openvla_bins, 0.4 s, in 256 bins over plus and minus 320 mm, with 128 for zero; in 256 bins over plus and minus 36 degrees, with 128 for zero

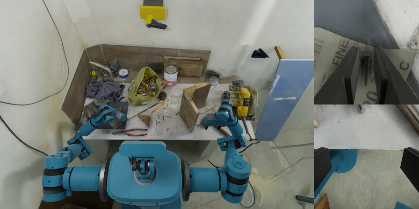R 366 155 1274, -2 54 84, 100 1 1, 72. L -268 86 1436, 18 22 96, 86 44 -26, 15. Camera 1294, 0 -53 -85

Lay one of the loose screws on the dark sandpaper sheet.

128 128 128 128 128 128 255 129 127 121 128 127 128 52
